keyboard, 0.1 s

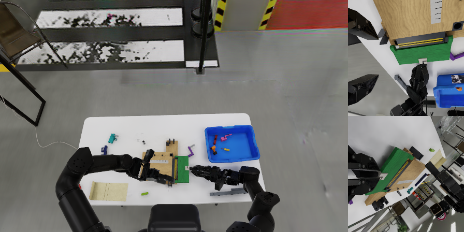R 91 1296 349, -91 30 29, 0 -69 73, 15. L -51 1236 262, 72 68 -16, 67 -73 -11, 76. Camera 1339, -2 87 49, 100 2 0

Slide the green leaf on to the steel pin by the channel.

R> a1 f1 i1 x15
